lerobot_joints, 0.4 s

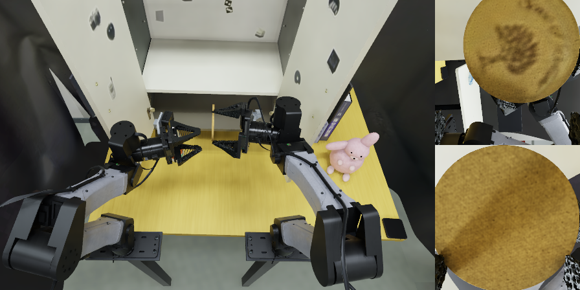R joints 9 63 35 11 -69 103, 249 -34 456, 21 97 -11, -49 1 -87, 89. L joints -12 65 18 47 64 -86, 225 21 427, 22 -98 0, -7 -1 100, 94. Camera -179 -22 1033, 54 -2 -84, 0 -100 2
{"right_j1.pos": 8.6, "right_j2.pos": 63.2, "right_j3.pos": 34.9, "right_j4.pos": 11.0, "right_j5.pos": -69.0, "right_j6.pos": 102.9, "right_grip.pos": 95, "left_j1.pos": -12.1, "left_j2.pos": 64.8, "left_j3.pos": 18.1, "left_j4.pos": 46.8, "left_j5.pos": 64.3, "left_j6.pos": -85.8, "left_grip.pos": 100}

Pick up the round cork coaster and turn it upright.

{"right_j1.pos": 8.6, "right_j2.pos": 63.2, "right_j3.pos": 34.9, "right_j4.pos": 10.7, "right_j5.pos": -68.6, "right_j6.pos": 102.8, "right_grip.pos": 91, "left_j1.pos": -14.5, "left_j2.pos": 65.4, "left_j3.pos": 19.5, "left_j4.pos": 46.4, "left_j5.pos": 62.0, "left_j6.pos": -85.8, "left_grip.pos": 100}
